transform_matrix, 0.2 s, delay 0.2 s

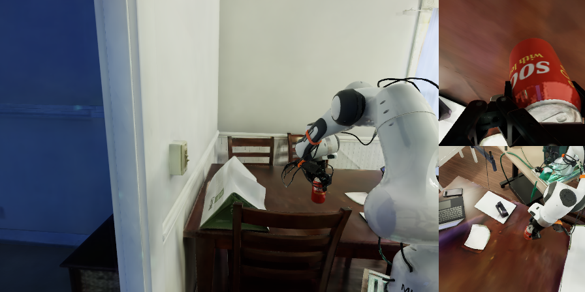R 669 332 128, 22 -11 -97, 46 89 0, 64. Camera -563 112 611, 80 55 -23, 57 -82 2
matrix: -0.863 0.457 0.218 0.669 0.442 0.890 -0.115 0.332 -0.247 -0.002 -0.969 0.128; gripper: 0.064

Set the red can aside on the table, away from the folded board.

matrix: -0.943 0.237 0.233 0.737 0.230 0.972 -0.057 0.311 -0.240 0.000 -0.971 0.120; gripper: 0.024
